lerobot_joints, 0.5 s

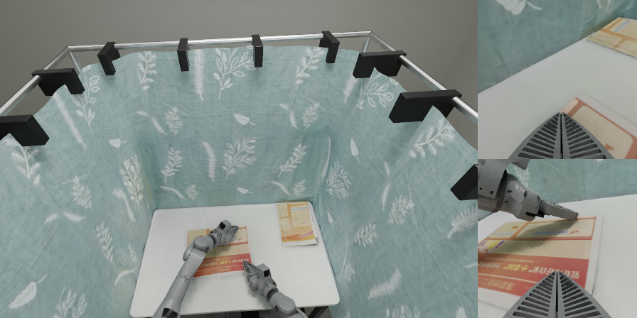R joints -102 -2 -17 -135 5 -45 5, 456 12 18, 77 43 -47, 36 -90 -24, 0. L joints 49 28 26 -98 -15 48 -27, 660 45 18, 59 -53 -62, -70 -71 -6, 0. Camera -44 45 1291, 70 -3 -71, -6 -100 -2
{"right_j1.pos": -101.9, "right_j2.pos": -2.5, "right_j3.pos": -16.5, "right_j4.pos": -135.5, "right_j5.pos": 4.9, "right_j6.pos": -44.6, "right_j7.pos": 5.4, "right_grip.pos": 0, "left_j1.pos": 48.7, "left_j2.pos": 27.7, "left_j3.pos": 26.5, "left_j4.pos": -97.5, "left_j5.pos": -14.9, "left_j6.pos": 48.2, "left_j7.pos": -26.5, "left_grip.pos": 0}

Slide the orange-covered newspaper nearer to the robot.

{"right_j1.pos": -109.5, "right_j2.pos": -4.2, "right_j3.pos": -13.6, "right_j4.pos": -139.6, "right_j5.pos": 5.7, "right_j6.pos": -41.1, "right_j7.pos": 6.3, "right_grip.pos": 0, "left_j1.pos": 53.3, "left_j2.pos": 26.3, "left_j3.pos": 26.6, "left_j4.pos": -104.8, "left_j5.pos": -15.0, "left_j6.pos": 51.8, "left_j7.pos": -22.9, "left_grip.pos": 0}
